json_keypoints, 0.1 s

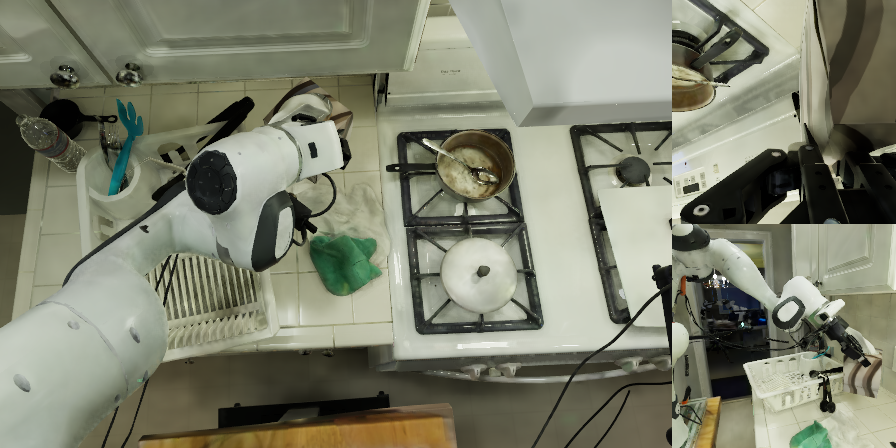R 629 -124 245, 52 -44 -73, 67 74 4, 13. Camera 254 -98 975, 28 -2 -96, -8 -100 0
{"arm": {"points": [566.3, -71.6, 333.2, 618.1, -136.3, 244.9, 640.2, -111.7, 246.0]}}

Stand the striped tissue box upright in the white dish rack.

{"arm": {"points": [551.4, -12.6, 363.6, 604.0, -83.0, 281.3, 618.8, -69.4, 281.6]}}
